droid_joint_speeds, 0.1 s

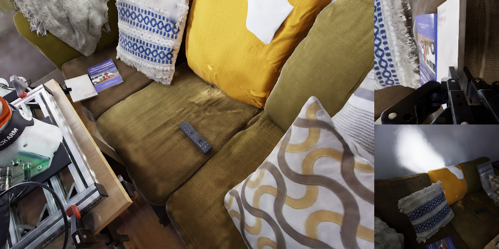R joints 112 85 -10 -79 -48 113 69, 87 486 200, 88 -18 -43, -43 7 -90, 12. Camera 253 -470 893, 21 44 -87, 77 -63 -13

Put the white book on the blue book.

[0.01, -0.29, -0.01, -0.31, -0.04, 0.01, 0.02, 1.00]
